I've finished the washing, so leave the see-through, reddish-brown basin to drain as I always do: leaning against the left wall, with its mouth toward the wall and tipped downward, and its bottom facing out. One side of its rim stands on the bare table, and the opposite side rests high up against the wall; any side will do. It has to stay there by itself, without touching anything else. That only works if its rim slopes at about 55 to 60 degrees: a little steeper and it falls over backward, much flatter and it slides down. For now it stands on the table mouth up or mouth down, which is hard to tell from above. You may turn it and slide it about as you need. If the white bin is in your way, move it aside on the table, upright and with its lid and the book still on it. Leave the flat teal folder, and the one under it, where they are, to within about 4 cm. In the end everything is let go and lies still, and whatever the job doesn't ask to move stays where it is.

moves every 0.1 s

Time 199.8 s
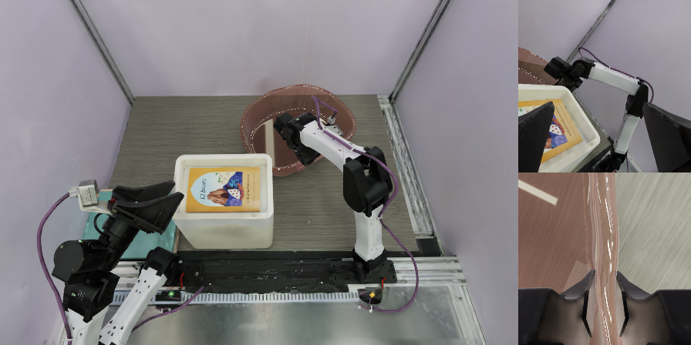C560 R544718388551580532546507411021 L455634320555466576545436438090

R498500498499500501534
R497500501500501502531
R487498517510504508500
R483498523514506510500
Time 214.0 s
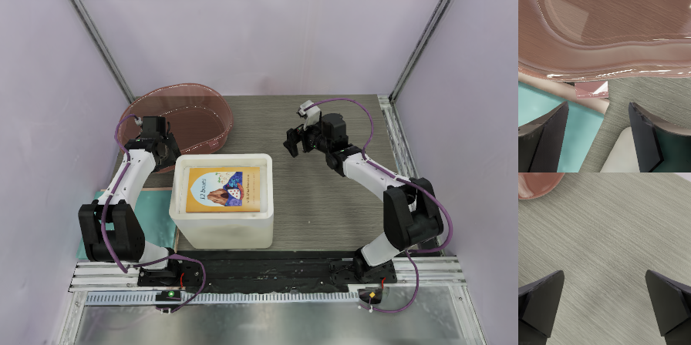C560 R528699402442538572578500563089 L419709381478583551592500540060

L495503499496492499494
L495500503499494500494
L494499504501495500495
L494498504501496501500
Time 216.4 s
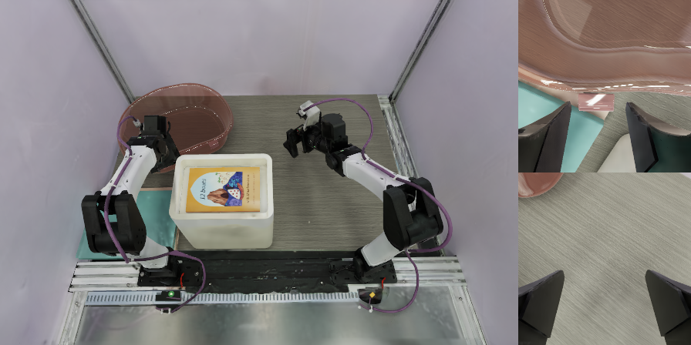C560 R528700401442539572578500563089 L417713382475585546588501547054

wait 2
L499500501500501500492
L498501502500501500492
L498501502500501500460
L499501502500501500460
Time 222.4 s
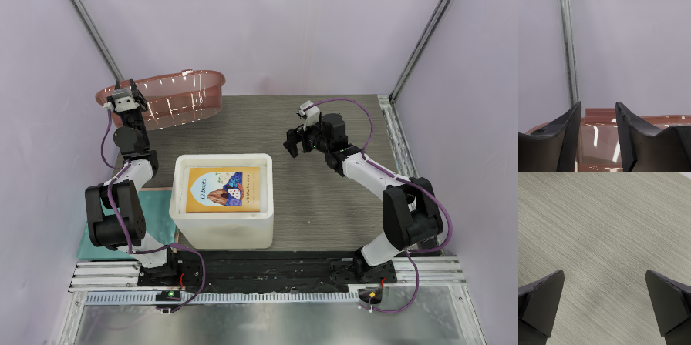C560 R528700401442539572578500563089 L402641411478441577595503530016

L501468483513502499490
L500491491504501499500
L499511502495500499500
L500500500500500500500
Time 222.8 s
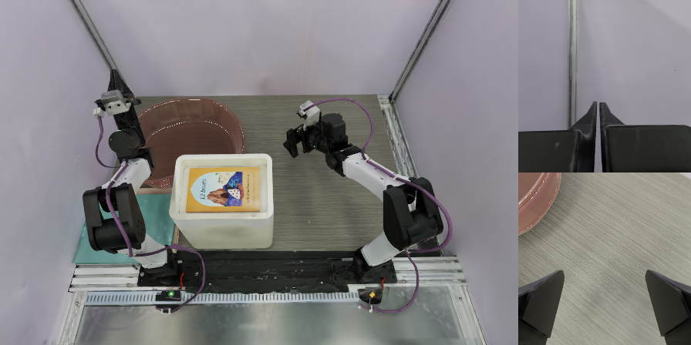C560 R528700401442539572578500563089 L402630405479428567596498528000

L500500500500500500500
hold
L500502502
L499504503
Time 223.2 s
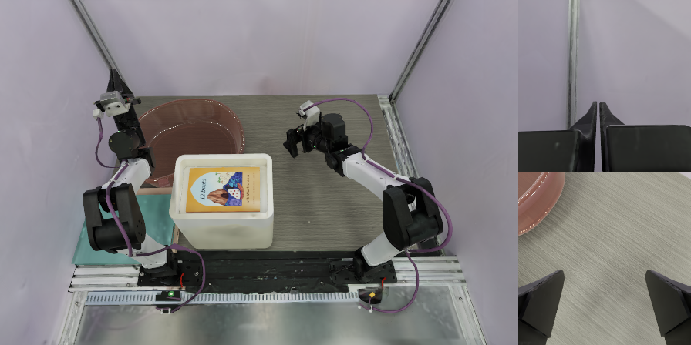C560 R528700402442539572578500563089 L403628404479427565596497527000

L499505504497499500500
L499506505497499500500
L499506505497499500500
L497511504493500499500
L495516503490500498500
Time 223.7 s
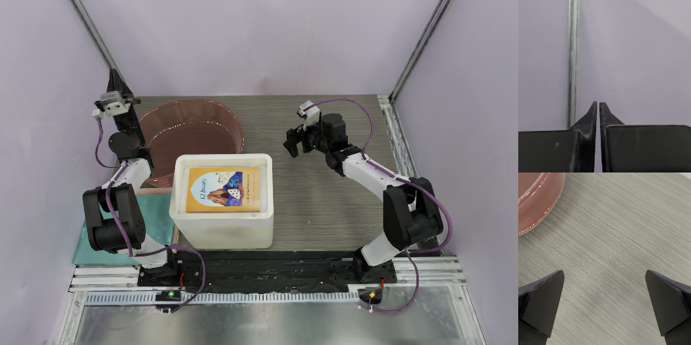C560 R528700402442539572578500563089 L402628404479427565596497527000

L490526499483500497500
L487536495478501496500
L481550489472501495500
L477560486467502494500
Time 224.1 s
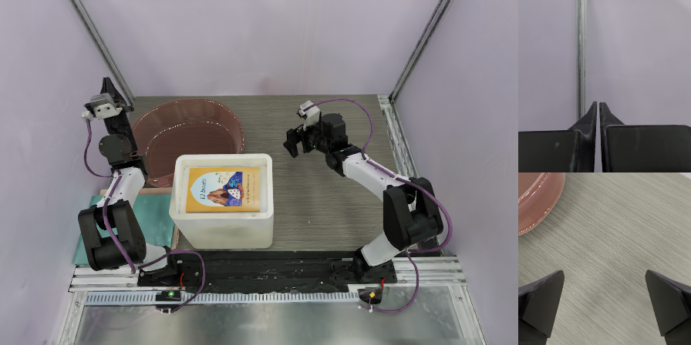C560 R528700402442539572578500563089 L397632398476438574595499530000

L476570483464502493500
L478575481462502491500
L486582479461503490500
L491589478461503488500
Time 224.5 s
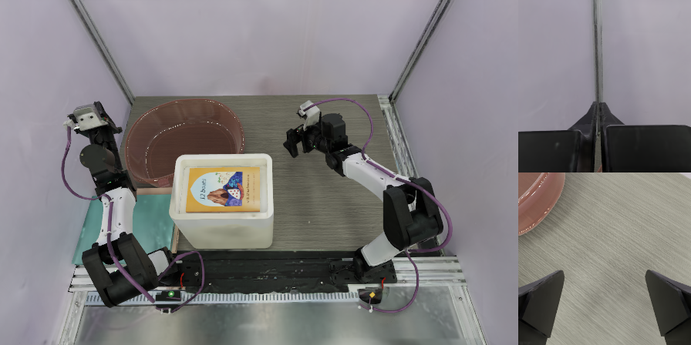C560 R528700402442539572578500563089 L389644388470461587594502533000

L500597476460504487500
L506602474460504485500
L514606473460504485500
L519607471461504485500
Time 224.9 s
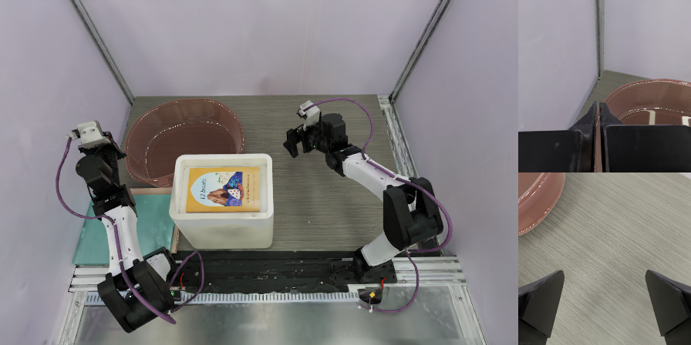C560 R528700402442539572578500563089 L390665378469493595595500531000

L524606468461505486500
L526604466462505487500
L529600463462505489500
L532597460463506490500
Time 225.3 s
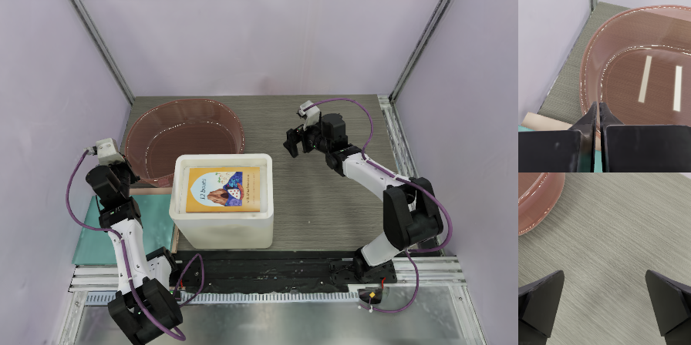C560 R528700402442539572578500563089 L395687370471522593595498530000

L531587462466506492500
L528577463470505494500
L520561468475504496500
L515549473480503498500
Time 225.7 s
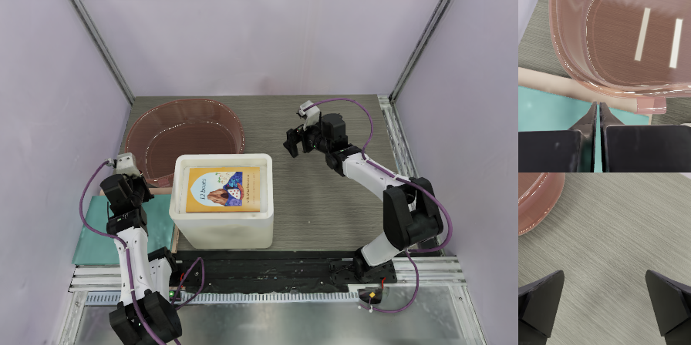C560 R528700402442539572578500563089 L404706360479547586597498525000

L509535482485502499500
L505526488490502500500
L503520492492501500500
L502517494494502500500
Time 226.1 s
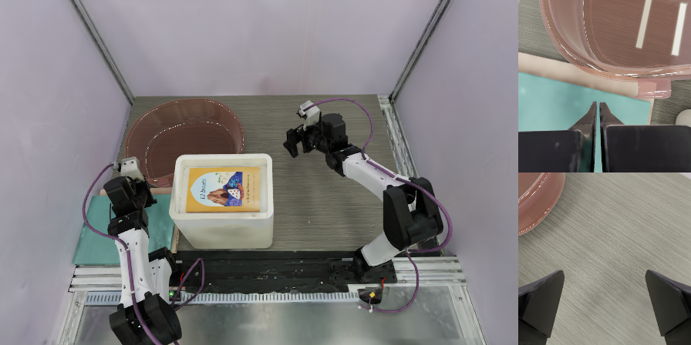C560 R528700402442539572578500563089 L405710357480554582597498524000

L503515496494502500500
L503514496495502501500
L503513497495502500500
L502510497497501500500
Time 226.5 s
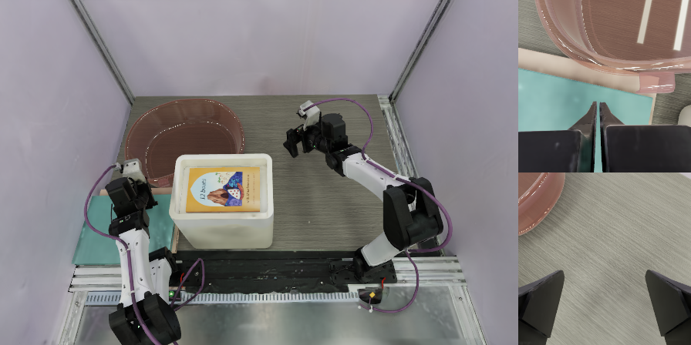C560 R528700402442539572578500563089 L406713356481556581597500523000

L500505499
hold
hold
hold
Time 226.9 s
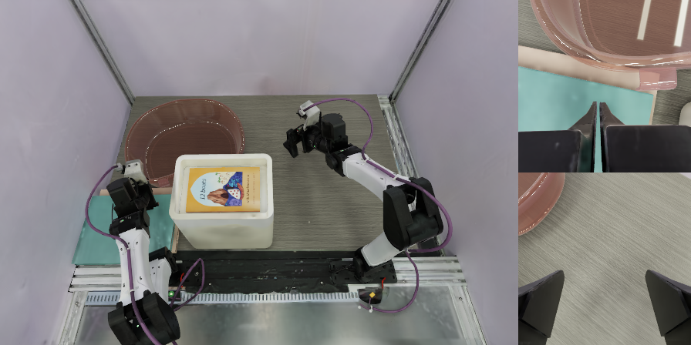C560 R528700402442539572578500563089 L406714356482558580597500522000

L500498501
L500498501
L500498501
L500498501
L500498501
L500498501
L500498501
L499504505
L499511509501498500500
L499518519502497500500
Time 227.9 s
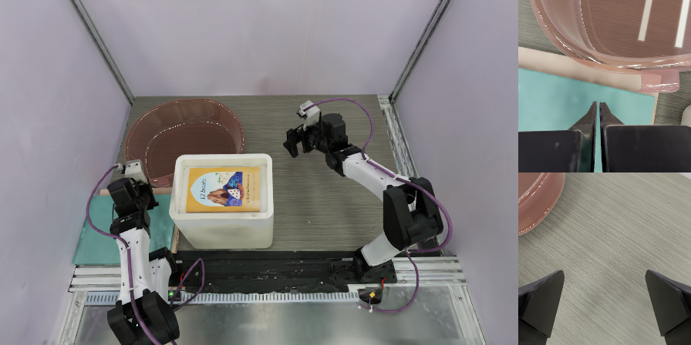C560 R528700402442539572578500563089 L406716356481557580597501522000

L500523527503495500500
L496517532504494500500
L492506535506492501500
L488494535508494502500
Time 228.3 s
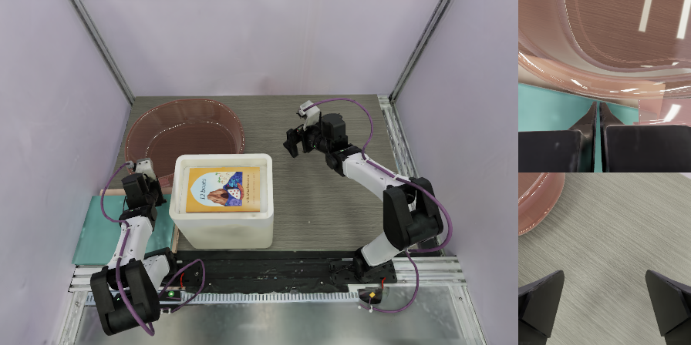C560 R528700402442539572578500563089 L408726363481562576597500524000

L487486536509496502500
L488484539508501501500
L488481545508505501500
L487481550508509501500
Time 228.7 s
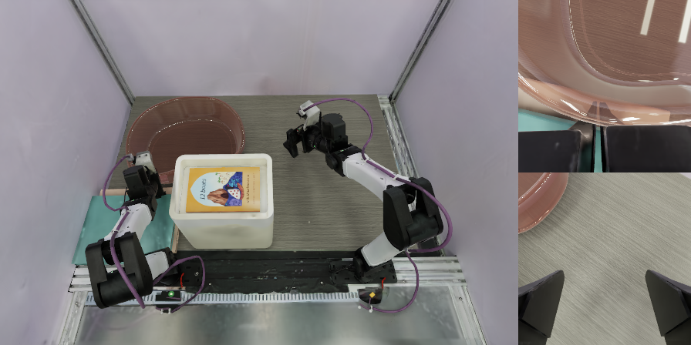C560 R528700402442539572578500563089 L405727371481562576597500524000

L487481554508513501500
L489481556508517501500
L491482557508519501500
L492482556508521501500
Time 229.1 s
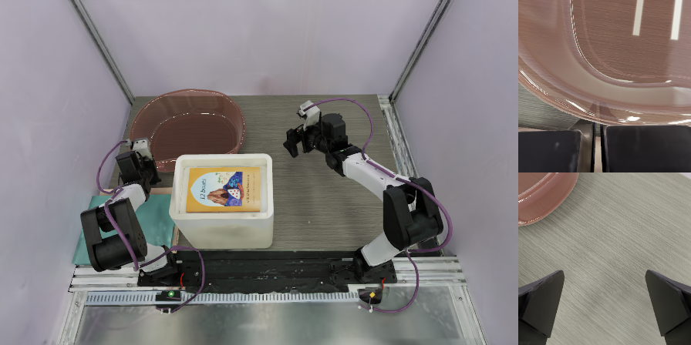C560 R528700402442539572578500563089 L401726385490561579599499513000

L493484555507522501500
L494485550507521501500
L496487544506520501500
L499489533505517500500
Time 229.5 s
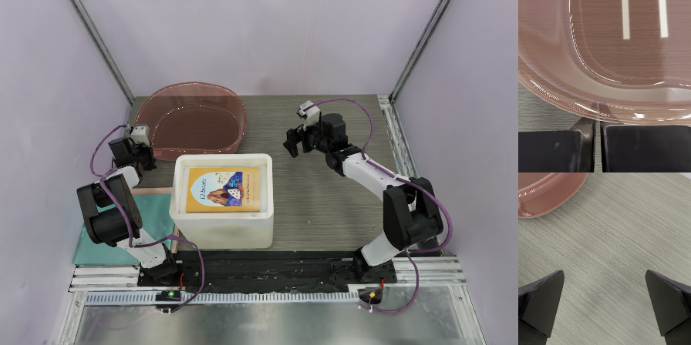C560 R528700402442539572578500563089 L398725399503558582600500497000

L500491525503515500500
L501491508502511499500
L501490494501508499500
L501485477501505499500
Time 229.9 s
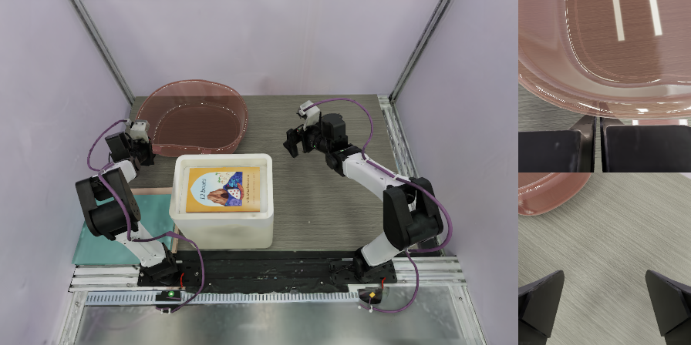C560 R528700402442539572578500563089 L397724402509557582599500489000

L502478465500504499500
L503478468501503499500
L507473467501504499531
L510476465499504498531
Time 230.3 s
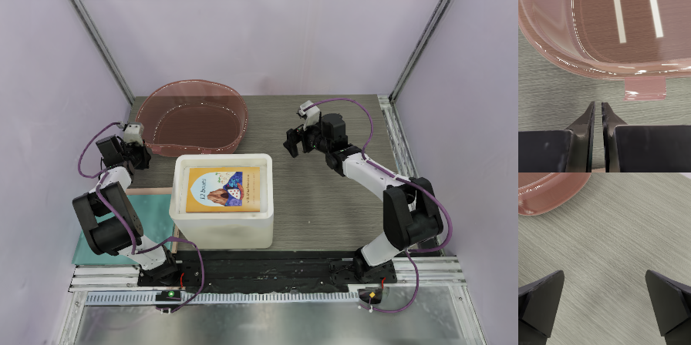C560 R528700402442539572578500563089 L397716394509555583599501489017

L515477458496504498540
L517471458497503498533
L519469464497503498528
L520474468496503497514
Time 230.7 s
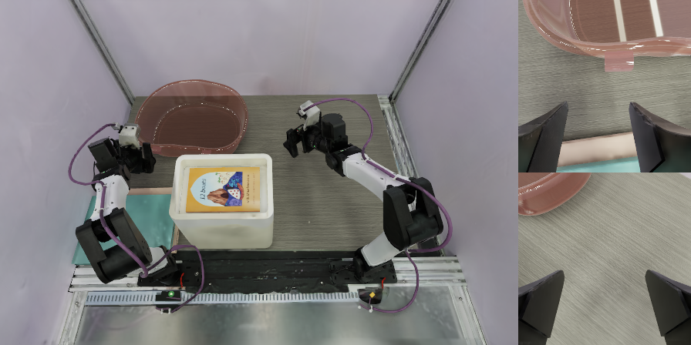C560 R528700402442539572578500563089 L400706385508555583599503488061

L517482476494503496500
L515484484495502496500
L511485492497502497500
L508488495499502498500
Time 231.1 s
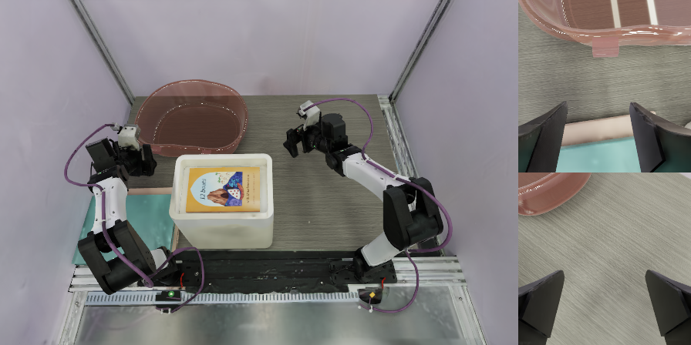C560 R528700402442539572578500563089 L403703380510558581599500488062

L505490497
L504491498
L504490500
L503489500
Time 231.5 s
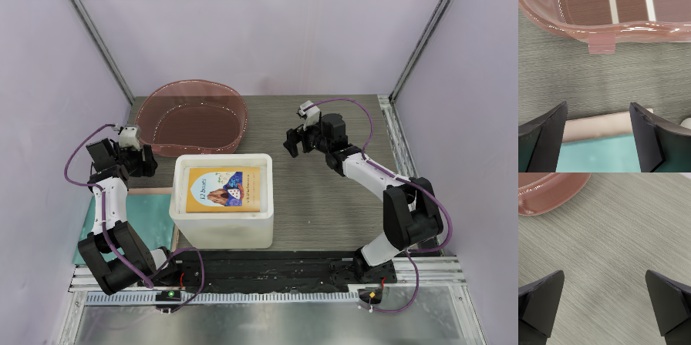C560 R528700402442539572578500563089 L403703379511560580599499487062

L502489500
L502492500
L503497500
L503501500
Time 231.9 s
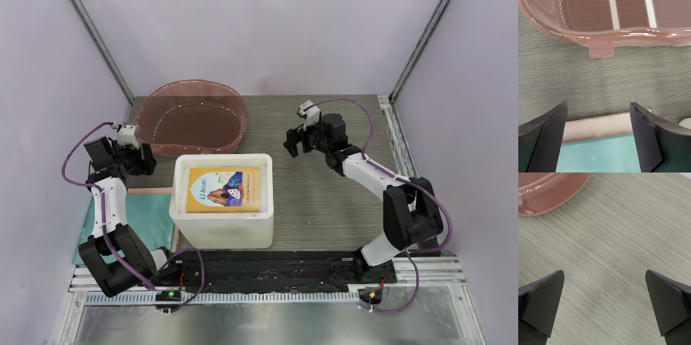C560 R528700402442539572578500563089 L404700379511558581599500487062

L502502500
hold
hold
hold
